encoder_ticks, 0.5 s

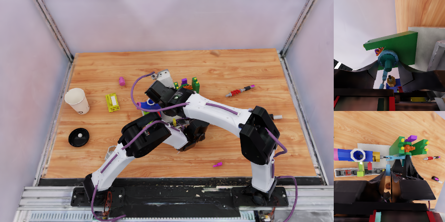R joints 54 110 92 -40 34 23, 332 15 153, 71 4 -70, 27 -94 22, 13. L joints -60 137 73 54 -59 93, 397 -47 94, 100 0 -9, -9 19 -98, 59. Camera -179 3 955, 51 4 -86, 1 -100 -4
2666,3297,3096,1591,2431,2314,13,1369,3607,2883,2668,1374,3104,59

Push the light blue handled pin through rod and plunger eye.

2665,3313,3096,1605,2426,2308,0,1376,3621,2876,2744,1400,3091,18
